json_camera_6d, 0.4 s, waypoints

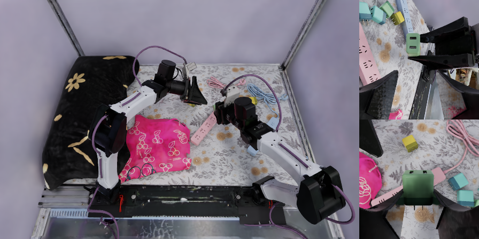R 172 -38 927, -37 -47 80, 91 -37 20, 41. L 94 -76 904, 96 16 22, 22 1 -97, 62. Camera 952, -2 -51 -86
{"right": {"position": [0.172, -0.038, 0.927], "rotation": [-0.198, -0.802, -0.564, 0.907, -0.368, 0.205], "gripper": 0.041}, "left": {"position": [0.094, -0.076, 0.904], "rotation": [0.162, -0.986, 0.026, 0.224, 0.011, -0.975], "gripper": 0.062}}

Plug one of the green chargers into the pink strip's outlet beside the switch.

{"right": {"position": [0.172, -0.038, 0.927], "rotation": [-0.198, -0.802, -0.564, 0.907, -0.368, 0.205], "gripper": 0.000}, "left": {"position": [0.149, -0.067, 0.924], "rotation": [0.165, -0.986, 0.018, 0.235, 0.021, -0.972], "gripper": 0.060}}
